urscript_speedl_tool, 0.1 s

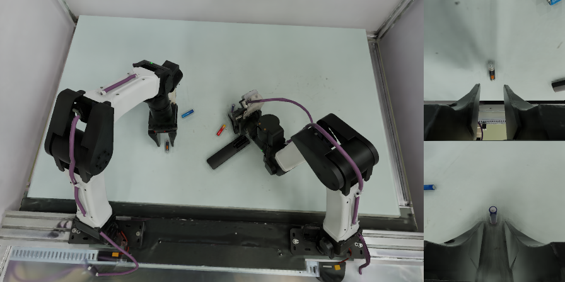R 86 803 415, -50 25 83, 86 0 51, 34. L -133 783 306, 2 99 -17, 100 -1 2, 34. Camera 821, 1 93 36, 100 -1 0

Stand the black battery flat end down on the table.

speedl(in_tool([0.021, -0.003, -0.072, 0.00, 0.00, 0.00]), a=5) # right
rq_move(162) # right
speedl(in_tool([0.000, 0.000, 0.000, 0.00, -0.03, 0.00]), a=5) # left
rq_move(160) # left
